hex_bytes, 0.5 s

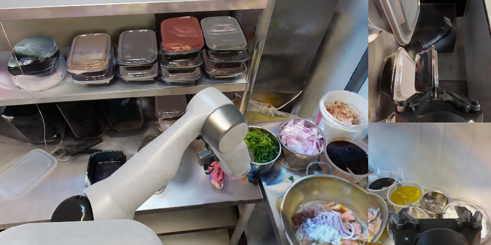R 607 620 -13, 64 58 50, 63 -2 -78, 88. L 3 793 725, -55 12 82, -6 -99 11, 7. Camera 922, 0 76 65, 100 0 0

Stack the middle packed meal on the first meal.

8008008008008008000008528287B080C7E27ECFFF
